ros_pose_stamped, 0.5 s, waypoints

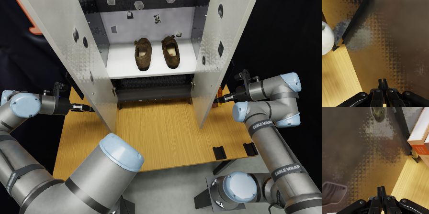R 375 -287 305, 29 67 -69, 48 -72 -49, 4. L 383 309 305, 23 -71 -66, -41 -69 60, 4. Camera -83 9 987, 55 -3 -84, -9 -100 -2
right_pose: {position: {x: 0.3750, y: -0.2868, z: 0.3047}, orientation: {x: -0.899, y: -0.187, z: -0.230, w: 0.322}}
right_gripper: {position: 0.0036}
left_pose: {position: {x: 0.3835, y: 0.3091, z: 0.3051}, orientation: {x: 0.899, y: -0.153, z: 0.190, w: 0.364}}
left_gripper: {position: 0.0040}

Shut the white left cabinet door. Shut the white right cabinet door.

right_pose: {position: {x: 0.3731, y: -0.2304, z: 0.3044}, orientation: {x: -0.877, y: -0.245, z: -0.232, w: 0.343}}
right_gripper: {position: 0.0000}
left_pose: {position: {x: 0.3803, y: 0.2459, z: 0.3053}, orientation: {x: 0.893, y: -0.211, z: 0.176, w: 0.357}}
left_gripper: {position: 0.0002}
